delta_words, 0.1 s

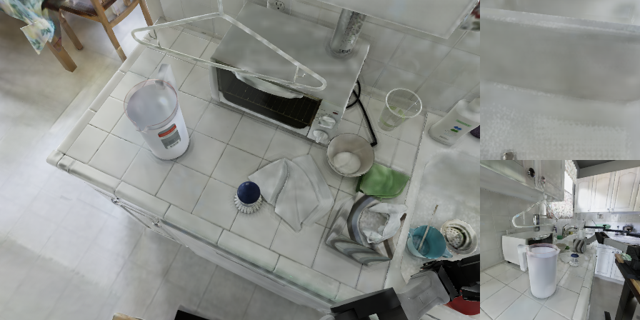R 636 885 27, 91 39 -15, -16 1 -99, 42. Camera 800, -1 91 41, 100 1 0

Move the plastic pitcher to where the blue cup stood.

R left 2 up 67 away 17 tipaway 3 ccw 3 close 1
